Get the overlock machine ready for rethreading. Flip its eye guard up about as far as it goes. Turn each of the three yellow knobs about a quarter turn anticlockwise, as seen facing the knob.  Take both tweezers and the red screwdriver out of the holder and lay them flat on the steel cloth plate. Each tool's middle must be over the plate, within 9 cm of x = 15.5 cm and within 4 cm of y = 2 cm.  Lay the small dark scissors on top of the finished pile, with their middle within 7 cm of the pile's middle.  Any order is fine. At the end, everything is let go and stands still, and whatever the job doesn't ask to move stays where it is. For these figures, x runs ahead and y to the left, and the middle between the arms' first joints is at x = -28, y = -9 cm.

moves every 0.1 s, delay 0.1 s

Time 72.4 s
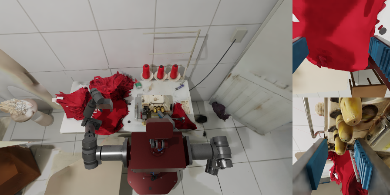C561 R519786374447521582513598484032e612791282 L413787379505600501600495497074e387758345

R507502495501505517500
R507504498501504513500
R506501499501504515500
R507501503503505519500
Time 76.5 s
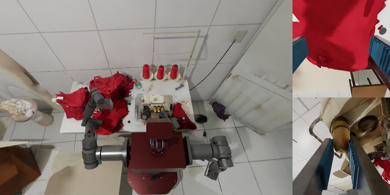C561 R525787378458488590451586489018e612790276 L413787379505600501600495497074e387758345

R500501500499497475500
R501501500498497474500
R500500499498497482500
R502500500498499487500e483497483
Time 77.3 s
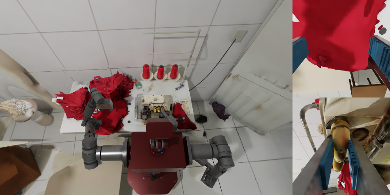C561 R525788377452516586508599486017e606789267 L413787379505600501600495497074e387758345

R500501500499497477500
R499499500499498484500
R499499500499499493515
R500500500500500499515
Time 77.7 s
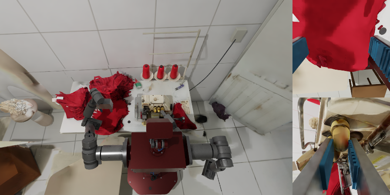C561 R525788377456530585535593486022e607791277 L413787379505600501600495497074e387758345

R500498492501500504505e500497482
R500497485500501508500
R508498476500501509512
R515497470500501510512
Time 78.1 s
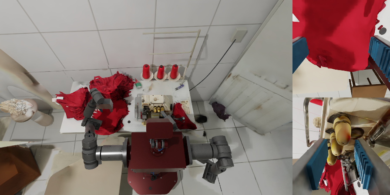C561 R526786373454526585528595486036e608790271 L413787379505600501600495497074e387758345

R514499475500501507510
R511499483500500504506e507485469
R506500492
R502501497
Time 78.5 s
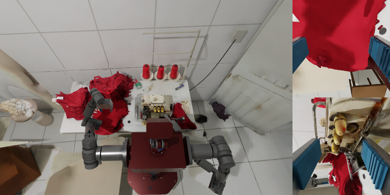C561 R531785364453521586518597486049e613784257 L413787379505600501600495497074e387758345

hold
hold
hold
hold
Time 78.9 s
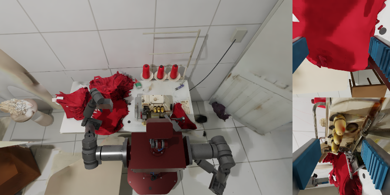C561 R531785364453521586518597486049e613783255 L413787379505600501600495497074e387758345

hold
hold
hold
hold
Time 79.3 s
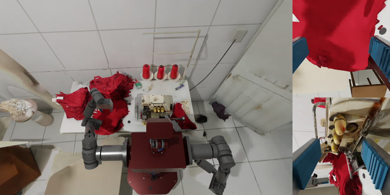C561 R531785364453521586518597486049e613783255 L413787379505600501600495497074e387758345

hold
hold
hold
hold
